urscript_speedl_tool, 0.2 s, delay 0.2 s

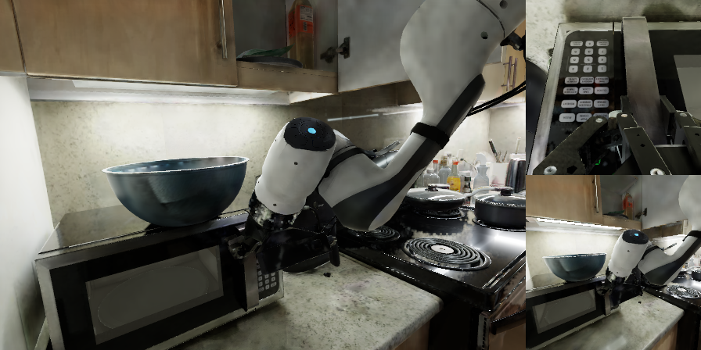R -46 262 533, -33 77 55, -86 0 -51, 31. Camera 455, -1 15 99, 100 5 0

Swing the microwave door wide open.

speedl(in_tool([0.088, 0.021, -0.072, 0.19, 0.16, 0.29]), a=5)
rq_move(255)
